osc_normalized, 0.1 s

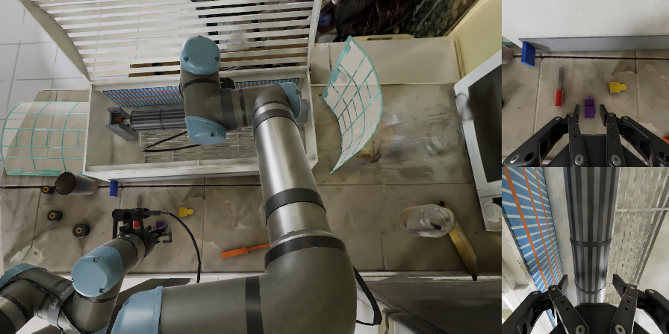R 610 -18 93, -1 26 -97, -100 -4 0, 87. L 289 89 43, 26 1 -97, 4 -100 0, 45. Camera 295 -217 852, 21 4 -98, 0 -100 -5

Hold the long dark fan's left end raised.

[-0.004, -0.001, -0.009, 0.000, 0.000, 0.000, -1.00, 0.000, 0.000, 0.000, 0.000, 0.000, 0.000, -0.02]
